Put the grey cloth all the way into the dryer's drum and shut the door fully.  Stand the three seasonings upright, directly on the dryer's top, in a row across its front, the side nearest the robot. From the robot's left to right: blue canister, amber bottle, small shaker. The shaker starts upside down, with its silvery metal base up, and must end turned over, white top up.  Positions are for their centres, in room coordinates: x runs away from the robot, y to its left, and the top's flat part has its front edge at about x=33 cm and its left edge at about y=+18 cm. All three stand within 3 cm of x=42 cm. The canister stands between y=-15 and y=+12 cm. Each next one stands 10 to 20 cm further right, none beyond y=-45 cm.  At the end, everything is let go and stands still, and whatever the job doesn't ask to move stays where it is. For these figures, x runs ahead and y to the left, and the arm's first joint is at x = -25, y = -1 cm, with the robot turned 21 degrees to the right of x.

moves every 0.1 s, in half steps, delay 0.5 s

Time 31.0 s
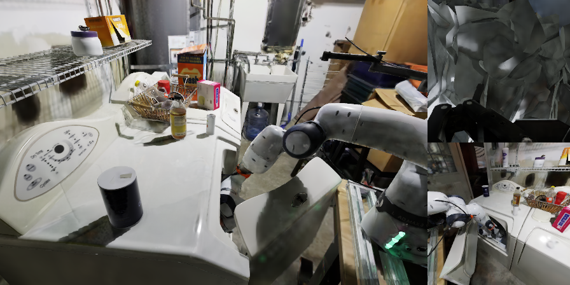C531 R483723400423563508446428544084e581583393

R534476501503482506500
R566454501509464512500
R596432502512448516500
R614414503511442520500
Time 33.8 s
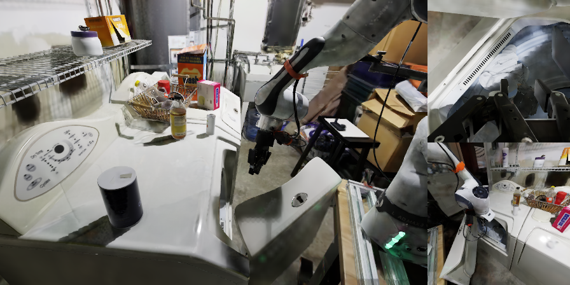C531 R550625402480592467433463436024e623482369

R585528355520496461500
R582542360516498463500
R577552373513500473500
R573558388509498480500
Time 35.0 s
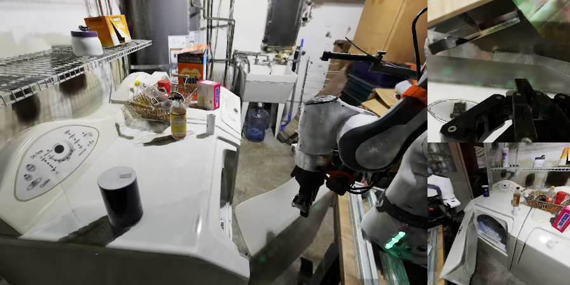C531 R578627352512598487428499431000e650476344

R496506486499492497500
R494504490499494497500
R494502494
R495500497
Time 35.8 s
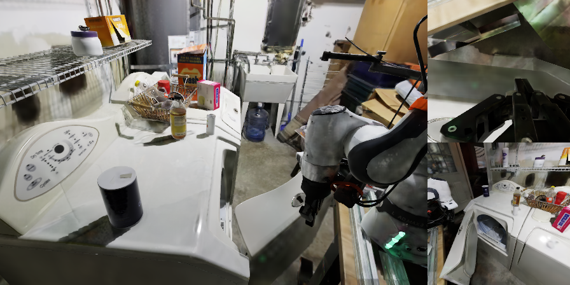C531 R581630348512599488429500430000e648476344

R504498505
R504498505
R504498505
R504498505
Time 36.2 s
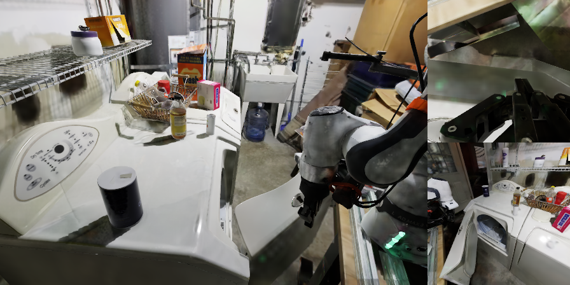C531 R580630347513598487429500429000e647476344

R504498505
R504498505
R502498504
R503498502
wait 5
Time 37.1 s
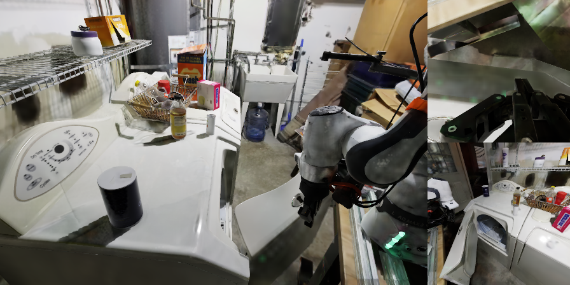C531 R580630347513598488430500429000e647476344

hold
hold
hold
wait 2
R498530503500504500500
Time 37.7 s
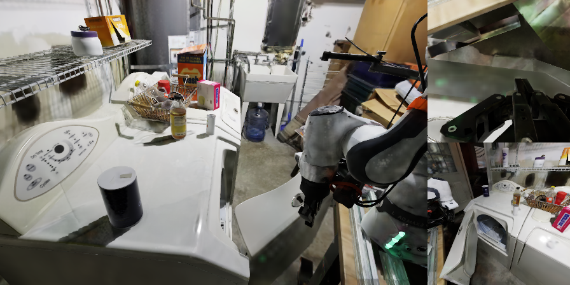C531 R580630348513598488430500429000e647476344

R496560507501506503500
R492590509501510503500
R493586505500508500500
R486592513498506499500
R473592524
R465582526
R455564543499494502500
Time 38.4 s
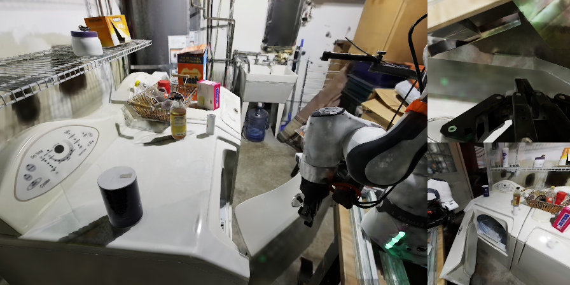C531 R580632349511599489429500430000e644476345

R447546560501486503500
R444530569501480505500
R439520583502472508500
R500500500500500500500
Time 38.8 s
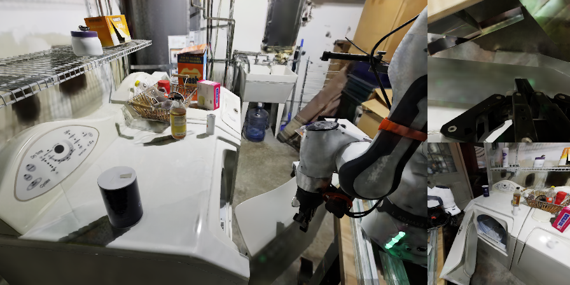C531 R580643353511599490428501431000e627478352

R500500500500500500500
R506502490
R502500488
R500500491
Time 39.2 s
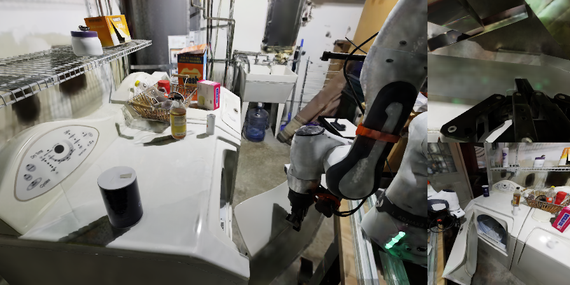C531 R578647357513599490432501427000e619481357

R500500493
R500500493
R490504497501508503500
R481508501500510504500
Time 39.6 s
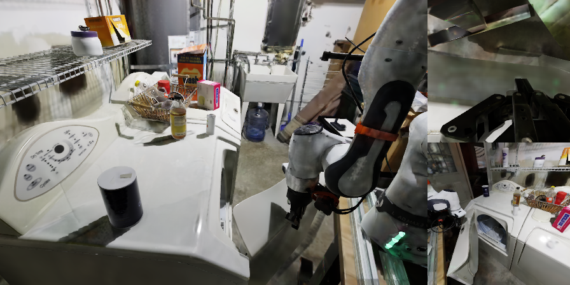C531 R578647358513599491433502425000e619481357

R471512511500508507500
R463516520500506507500
R460516537502494508500
R459518552503482506500
R450516571504472509500
R443516583504468509500
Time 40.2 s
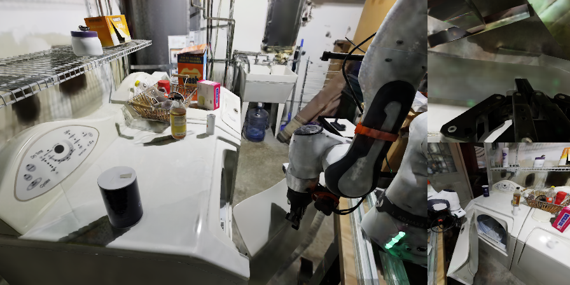C531 R577647358513599490432501426000e619481357

R438514589503466511500
R435514590504464509500
R432514590504462509500
R431516589504462509500
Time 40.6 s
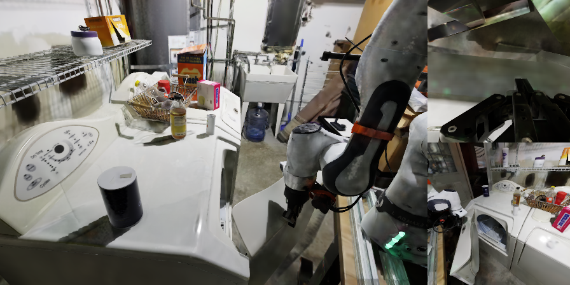C531 R575647362511599492436501423000e618482359

R427516587504460509500
R423518587504460509500
R418518580504462509500
R413518575504462509500
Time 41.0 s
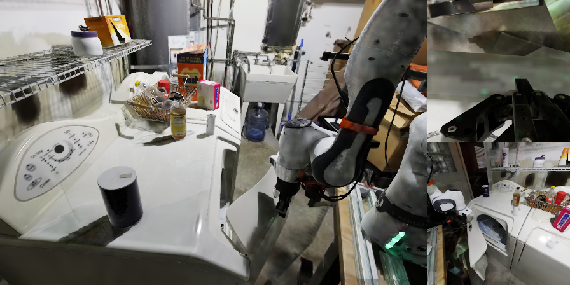C531 R569647371508600495448500414000e616483362

R410520564502466508500
R414520554503468506500
R427520543501474505500
R435520534501480503500
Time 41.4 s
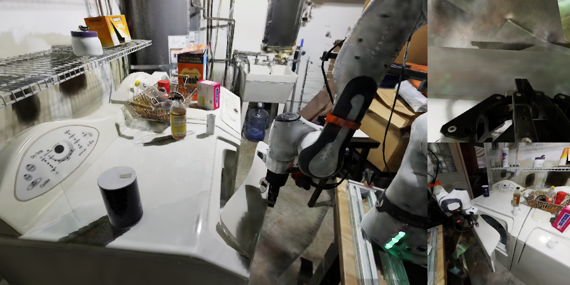C531 R561647381505600498465500406000e613484366

R446520527500484500500
R456520521500486500500
R461520517500488500500
R466520515500490500500
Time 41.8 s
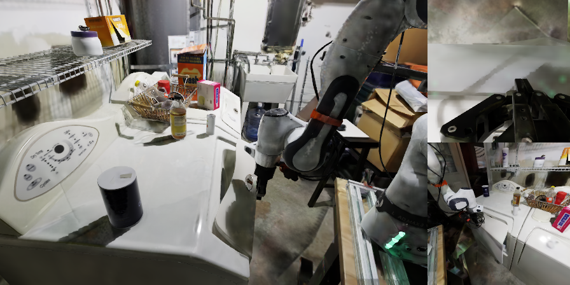C531 R551646389501600499480500402000e610487369

R467520513500492500500
R467520513501494498500
R467518513501494498500
R470518513
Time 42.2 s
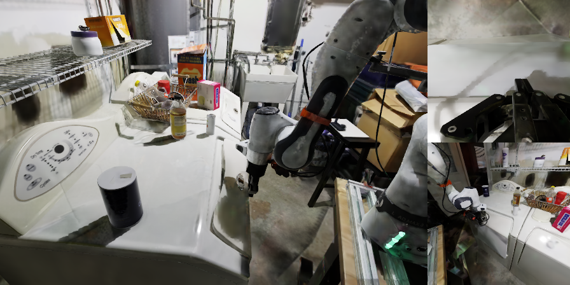C531 R544646391499600500487500401000e607489371

R473518510
R476518509
R476516509
R476516509
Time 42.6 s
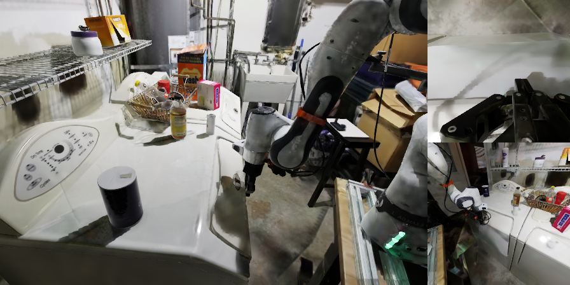C531 R542647392499600500489500401000e606490371

R476516509
R476512509
R476510509
R474506508
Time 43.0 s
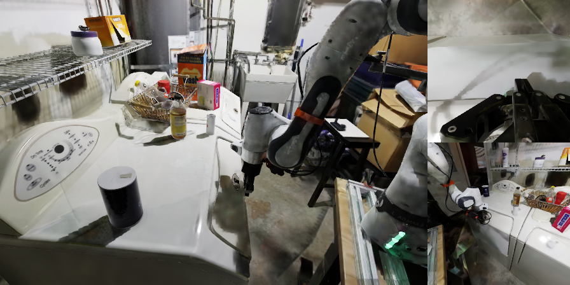C531 R541647392500600500490500401000e605490372

R474504508
R474504508
R474504508
R488454509502496513540
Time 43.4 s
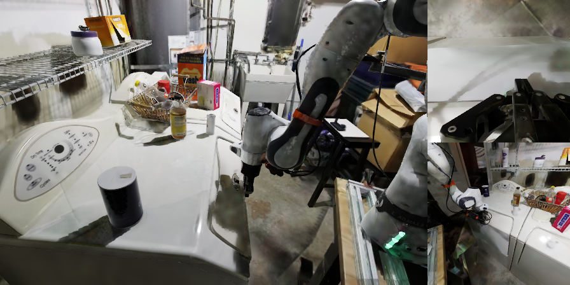C531 R541648392502600500491500400000e604491372

R499404511502494520540
R477360496499492530540
R454326476498492540540
R425314457497490546540
R500500500500500500540
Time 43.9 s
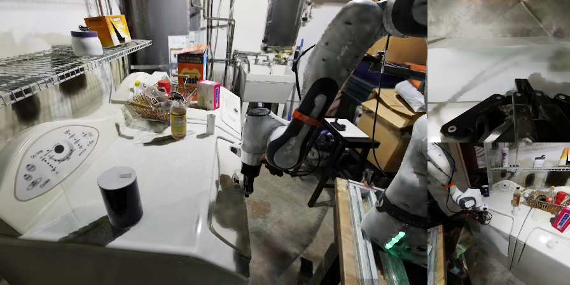C531 R541648393502600500491500400003e606490372

R500500500500500500540
R519514506501502494536
R518514505500502496527
R515510502500502496518
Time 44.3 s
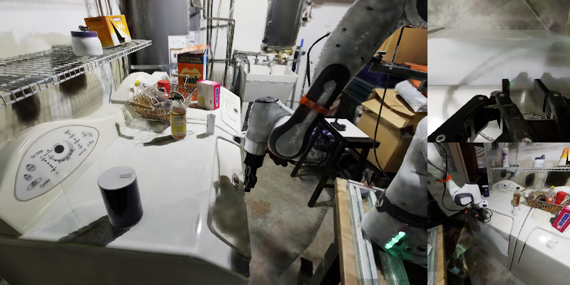C531 R540639394496600498495498400035e612486370

R513508501500502496509
R513508501
R513508501
R512508500
